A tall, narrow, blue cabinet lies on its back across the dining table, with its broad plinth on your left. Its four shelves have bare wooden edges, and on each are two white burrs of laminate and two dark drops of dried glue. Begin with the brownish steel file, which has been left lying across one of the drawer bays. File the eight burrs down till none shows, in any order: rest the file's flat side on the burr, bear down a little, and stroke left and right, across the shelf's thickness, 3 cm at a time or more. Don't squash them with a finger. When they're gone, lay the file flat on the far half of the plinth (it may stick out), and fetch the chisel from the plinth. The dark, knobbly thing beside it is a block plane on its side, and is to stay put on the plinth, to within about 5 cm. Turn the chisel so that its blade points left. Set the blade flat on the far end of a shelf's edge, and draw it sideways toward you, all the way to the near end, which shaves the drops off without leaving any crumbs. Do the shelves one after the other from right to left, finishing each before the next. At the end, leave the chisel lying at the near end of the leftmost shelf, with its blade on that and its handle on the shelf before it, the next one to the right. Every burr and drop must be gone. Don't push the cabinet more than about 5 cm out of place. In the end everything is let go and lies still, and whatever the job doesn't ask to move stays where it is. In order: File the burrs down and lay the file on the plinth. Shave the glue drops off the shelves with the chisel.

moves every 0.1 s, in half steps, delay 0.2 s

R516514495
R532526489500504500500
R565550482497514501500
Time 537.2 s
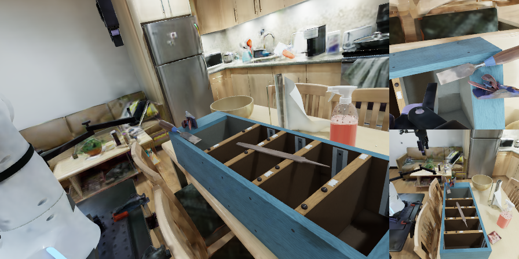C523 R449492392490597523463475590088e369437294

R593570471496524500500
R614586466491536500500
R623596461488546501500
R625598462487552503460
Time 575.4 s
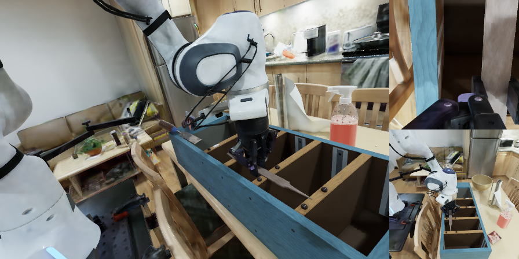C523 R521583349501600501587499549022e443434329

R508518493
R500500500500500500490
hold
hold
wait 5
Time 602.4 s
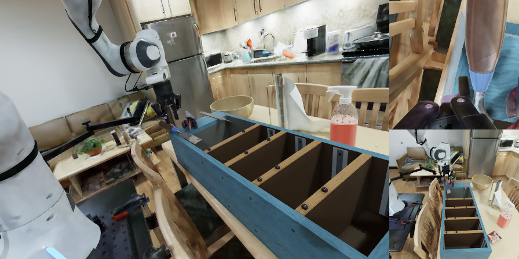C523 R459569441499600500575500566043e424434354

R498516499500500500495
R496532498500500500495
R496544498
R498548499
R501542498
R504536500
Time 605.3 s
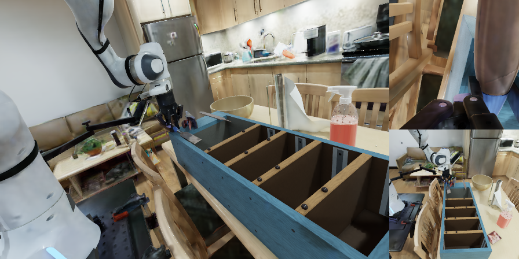C523 R459580441500600500575500566028e428437359

R501498498500500500472
R501498498
R500498500
R501498498
R501500498
R496478496
R493458492
R488424485
R483390476
R501380449499492502490
R521382423499484502490
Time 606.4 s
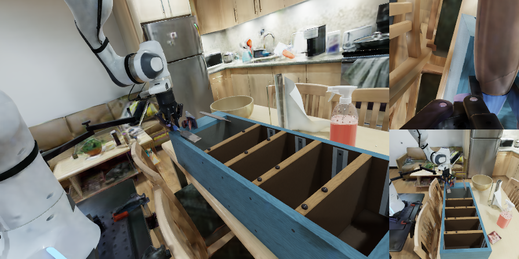C523 R459577441500600500575500566028e427436357

R549408395501464503490
R571432377501448503490
R581454371500434504490
R580466373500428504490
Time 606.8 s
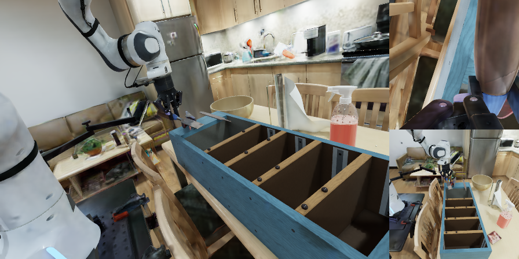C523 R465563434501600500568499573028e422431347

R578474382500424504490
R575476388500422504490
R574480394502420505490
R576482395503420504490
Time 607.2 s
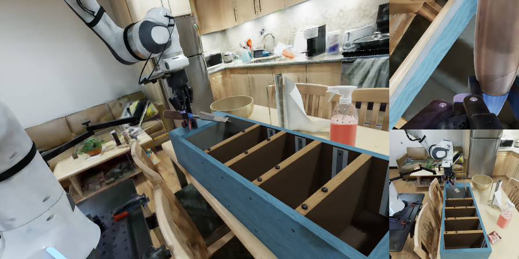C523 R481560416501600499539500592028e422428340

R578484398503420504490
R579484401503420504490
R582486405504420502490
R586486409505420503490
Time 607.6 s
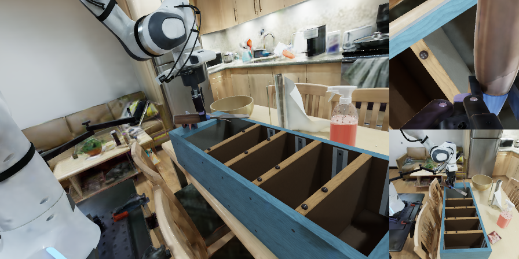C523 R495560401500600498501502600028e423428336

R593488415505420503490
R599490420506420501490
R604496423506420501490
R607502426506420501490
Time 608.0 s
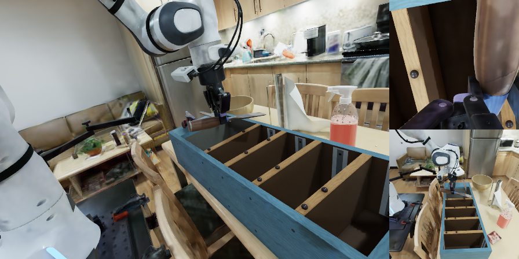C523 R511559383500600498458502591028e427428333

R610506428506420501490
R614508430506422501490
R618508432506420501490
R619508433506420501490
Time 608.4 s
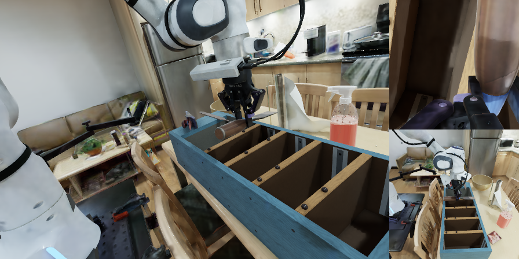C523 R524560371500600499429501571028e432430332

R619508433505420503490
R618508432505420503490
R618508432505420503490
R618510434507420504490
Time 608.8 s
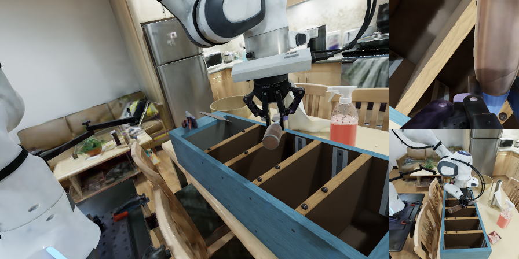C523 R541562359501600499408501538028e442434332

R619510437506420505490
R620512440506420505490
R623514439509420505490
R626516438509420505490
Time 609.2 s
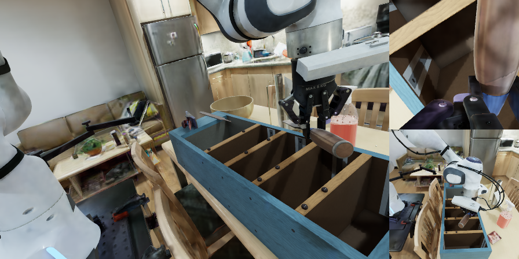C523 R557564346501600499400501500028e453440330

R628520433509430505490
R630524429508440502490
R618532436508458502490
R603538442506472501490
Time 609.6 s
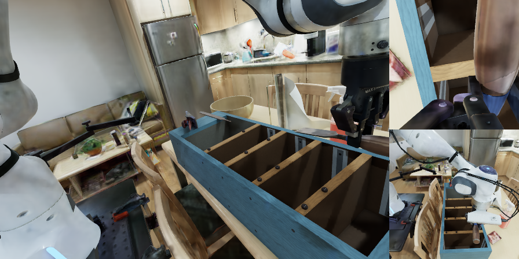C523 R573567334499600499407499464028e464450326

R567544465505482503490
R540546482505488503490
R518538496506492501490
R508526502504494500490
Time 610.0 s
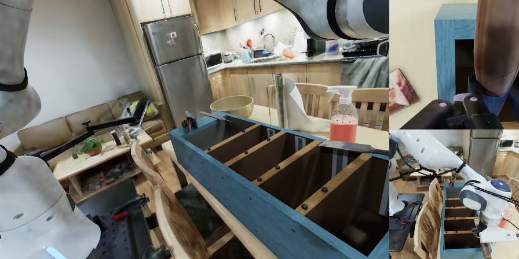C523 R585574325499600500412499452028e474462322

R508508502505494498490
R511498501505496498490
R511498501505496498490
R511498501505496498490
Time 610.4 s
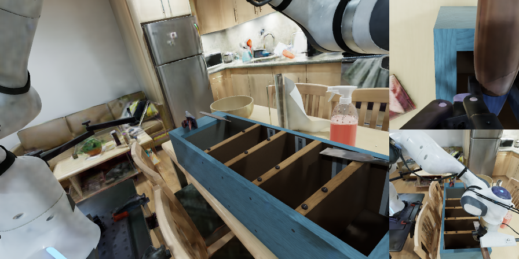C523 R585579324497600500413498451028e476466321

R511498501505496498490
R511498501505496498490
R511498501504496497490
R507498499
R504498500
hold
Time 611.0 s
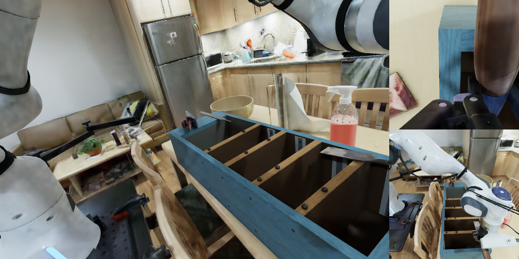C523 R586579325498600502413499450028e476466320

hold
hold
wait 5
R498502499
hold
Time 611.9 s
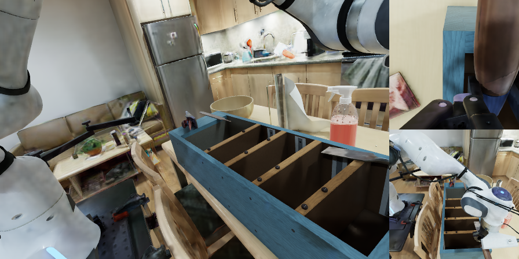C523 R587579325498600502414500449028e476466320

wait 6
R490528497
R482530491
R468530484
R450528475
R436524467
R421522458
R407522453499500506490
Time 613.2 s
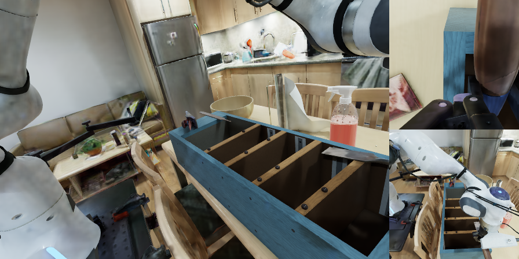C523 R586579324502600502414503449028e475465320

R400520449498498508490e460442482
R386522442498498508490e455434479
R380516441500498509490
R386516447500500509490
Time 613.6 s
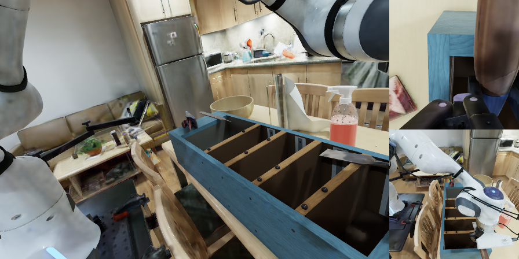C523 R583579322503600502414503449028e473461319

R393512455498500508490
R388510456499498506490e449442485
R372514447498498508490e444436483
R371516446500500509490
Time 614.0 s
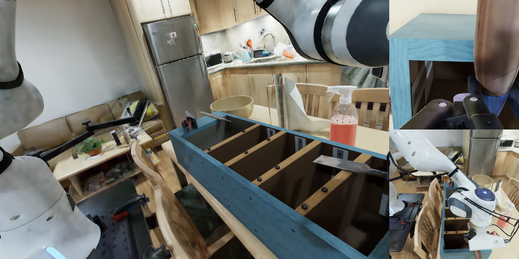C523 R577579317503600501414503449028e470457317

R383518452501500507490
R379524452501500507490e452450485
R364522445501500507490e443444480
R364520445500500509490
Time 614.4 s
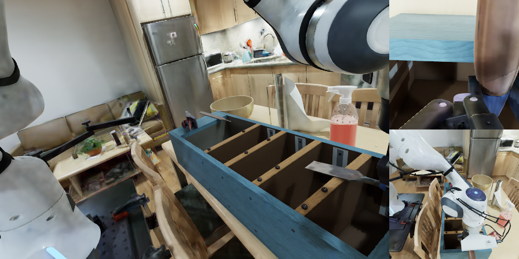C523 R570579313503600501414503449028e466452316

R376518453500500509490
R389516462501500507490
R395520465501498507490
R389520462501498507490e457464487
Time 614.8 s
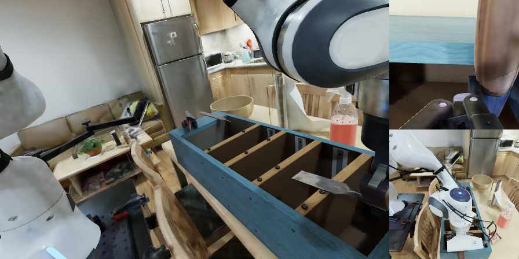C523 R559579306503600500414502449028e460446314

R383520456501498507490
R392522461500500509490
R417526474501500507490
R430528483501500507490
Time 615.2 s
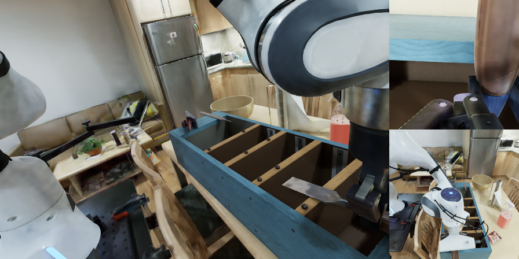C523 R552579303503600500415502448028e457443313

R436526485501500507490
R437524484501500507490
R433522482502500510490
R431518481502500510490
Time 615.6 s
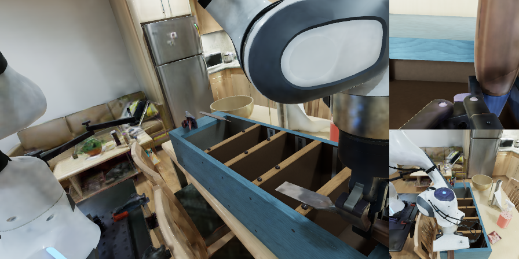C523 R548579301504600500415503448027e454441312

R428518479502500510490
R429518480502500510490
R433518482502500510490
R441516484502500510490
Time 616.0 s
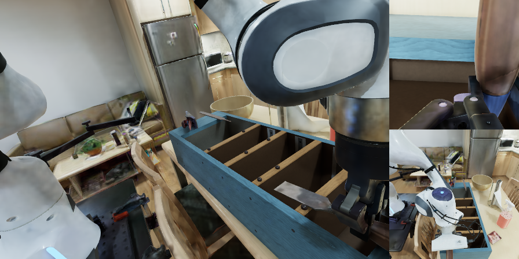C523 R546579300504600499415503448027e453440312

R448514487502500510490
R500500500500500500490
R500500500
hold
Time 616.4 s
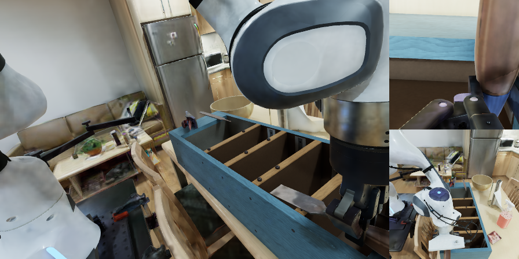C523 R544579299503600499415503448027e452440312

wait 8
R500480500
R500460500
R512448520
R522436540
R541444579500498504490
R555454609499500506490
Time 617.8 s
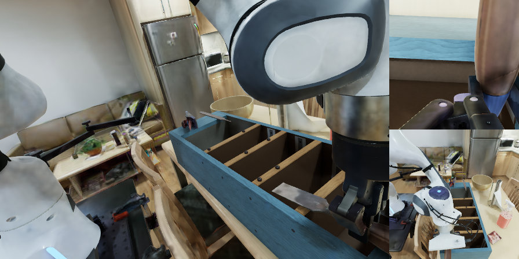C523 R546577300505600499415504448027e452439313

R567470628499500506490
R576484633498500508490
R582496629500500509490
R587504625500500509490
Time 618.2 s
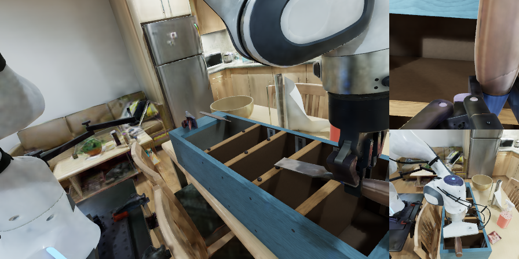C523 R554571315505600499416504446027e452440317

R590506619498502508490
R590506615498502508490
R579510601498502508490
R567516585498502508490
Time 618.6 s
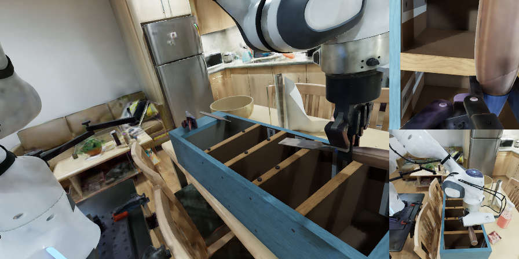C523 R565571335504600500417503444027e460446323

R543528553496504507490
R523538525496504507490
R506538505497504505490
R498532495497504505490
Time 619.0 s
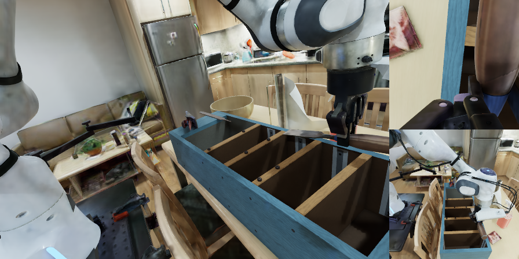C523 R574575349503600500418502443027e467453328

R501516494
R505504494
R509496496
R509494496
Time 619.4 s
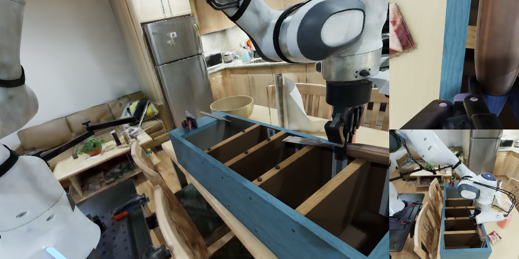C523 R572579349501600499418500443027e469456328

R508494497
R506496496
hold
hold
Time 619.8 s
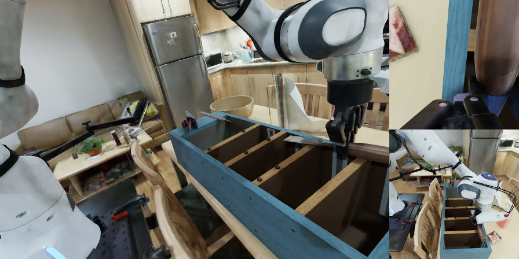C523 R574579348502600499417501444027e469456328

hold
R496500500
R496498500
R496498500
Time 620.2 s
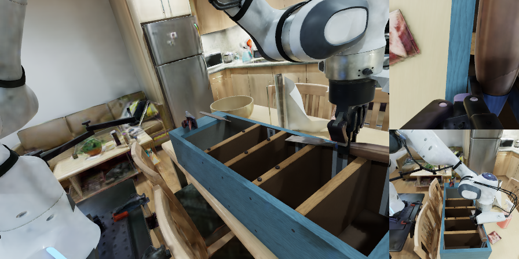C523 R574579348501600499417500445027e470457328

hold
hold
hold
hold
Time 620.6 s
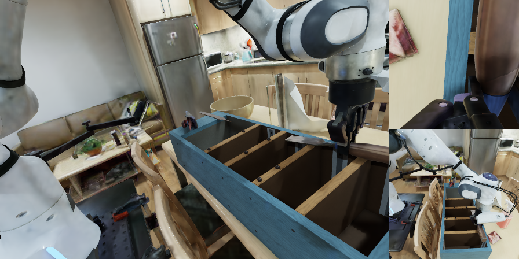C523 R574579348501600498417500445027e470457328

R499502502
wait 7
R491528495
R484530492
R469530482
R455528475
R439526465
R423524457
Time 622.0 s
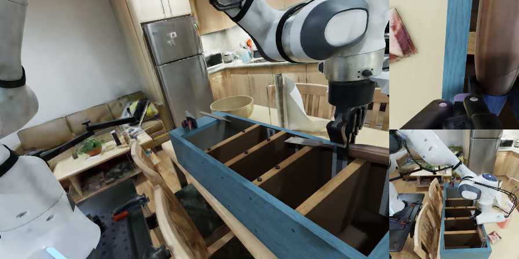C523 R573580348501600498417500445027e469457328

R411522450
R405526448
R404522447
R404526447499496502490
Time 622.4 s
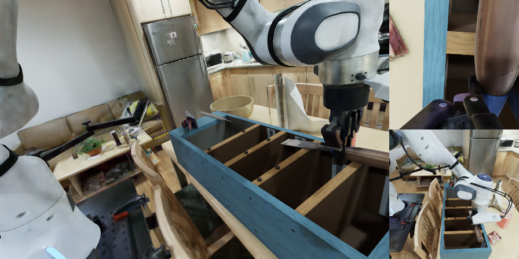C523 R569580345502600499416501445027e467453327

R402526446
R403524448
R401526448
R401528448
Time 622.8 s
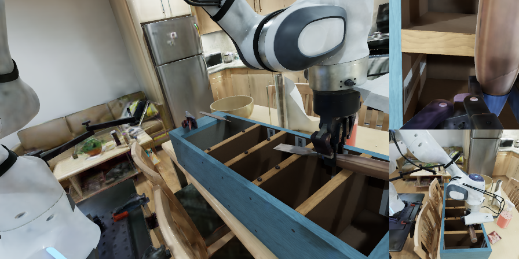C523 R561580341502600499416501446027e463448325

R402526446496496503490
R391526440e454460481
R377526433e446454479
R375528432
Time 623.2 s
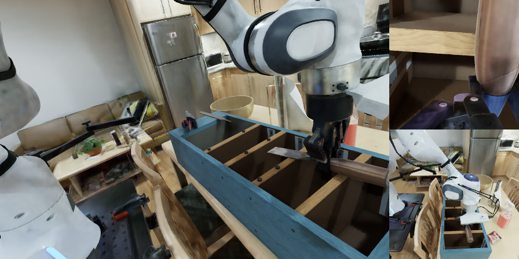C523 R556580338503600498416501445027e459445324

R383526439
R391520445
R395518447498494504490
R395520447498494504490
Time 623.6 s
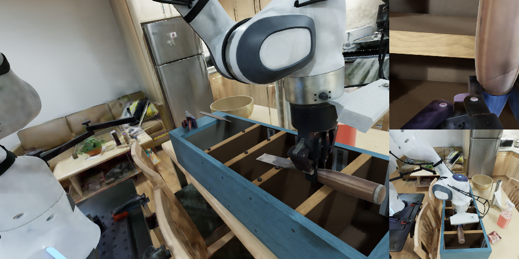C523 R546580332503600497416501445027e454440322

R414524457
R422522460
R425518462e470482489
R420516459
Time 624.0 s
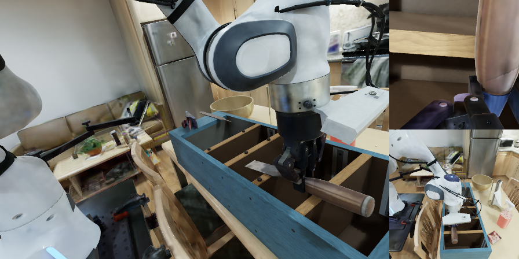C523 R538580328502600497417500444027e449437321

R427514463
R434518467
R440516472
R438516471
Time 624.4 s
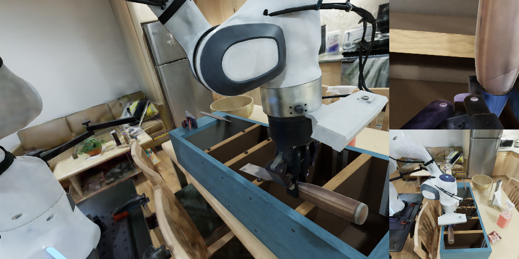C523 R534580325503600497417500444027e447436320

R438516468
R443512471
R446510473
R448508474
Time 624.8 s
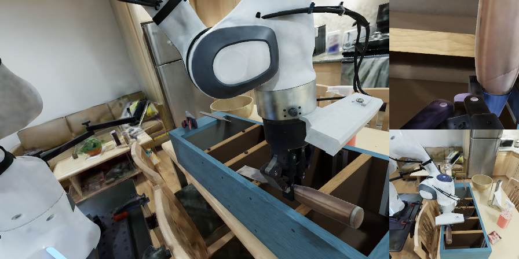C523 R531580324502600497417500444027e445435320

R452508476
R451510477
R455512479
R455514479
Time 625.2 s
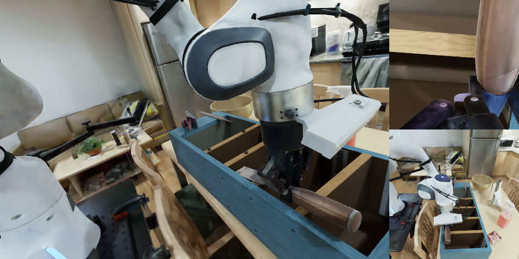C523 R530580323503600497417500445027e444434319

R500500500500500500490
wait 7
R500480500
R500460500
R512448520
R523438539
R543446575
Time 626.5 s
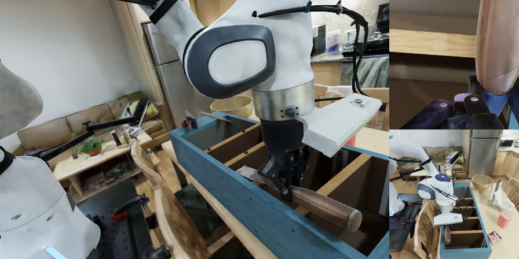C523 R530579323502600496417500444027e444434320

R558458603
R572474624
R582488631
R590502628
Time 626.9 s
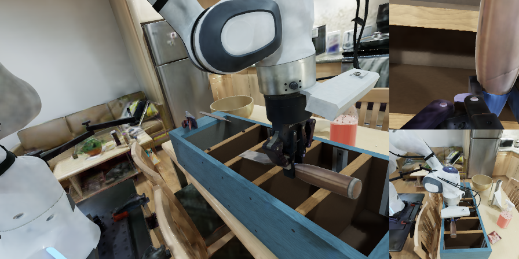C523 R536572333503600496417500444027e444434322

R593508626
R596512620
R595510618
R585516602
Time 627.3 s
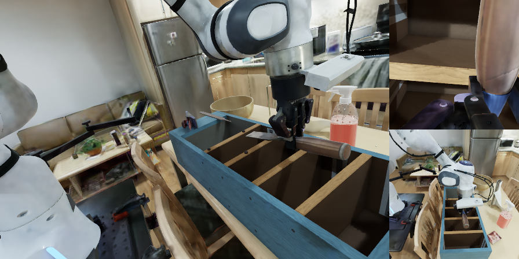C523 R547570353503600497417501444027e450439328

R573520586
R549534554
R528544528
R512542506
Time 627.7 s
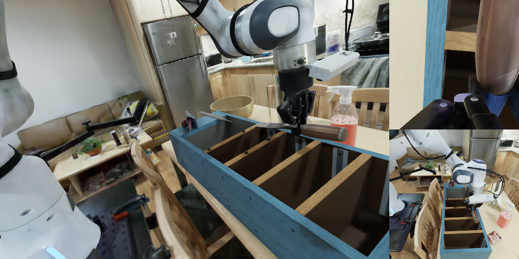C523 R557572369503600497417501444027e459446334

R506536496
R508520497
R512508499
R514500498
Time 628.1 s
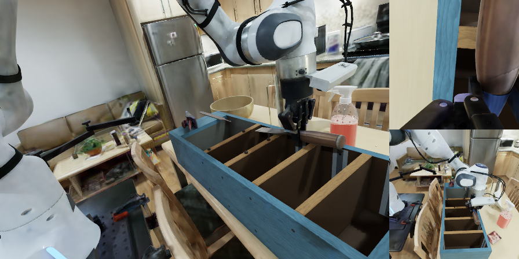C523 R558579371501600496417498444027e463451336

R514498498
R512498499
R507500499
hold
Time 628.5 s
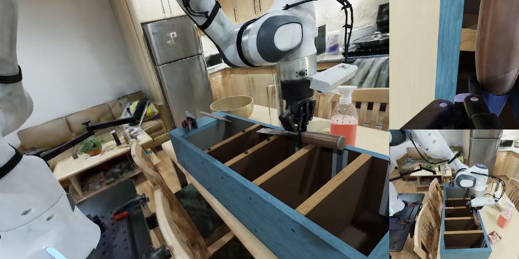C523 R559579371502600496417500444027e463451336

hold
hold
hold
hold
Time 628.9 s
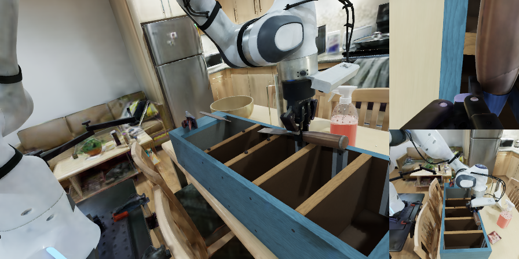C523 R560579371503600496417500445027e463451336

hold
hold
hold
R498502499
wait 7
R491526495
R485530490
R469530482
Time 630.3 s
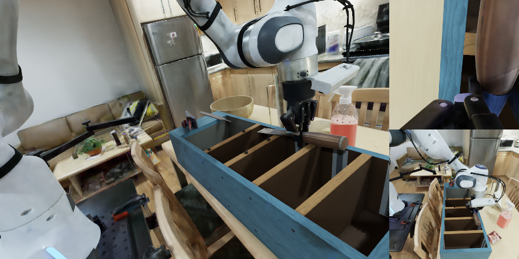C523 R560580371503600497417500445027e464451335

R454526472
R438524464
R422522456497500505490
R409520449495500509490
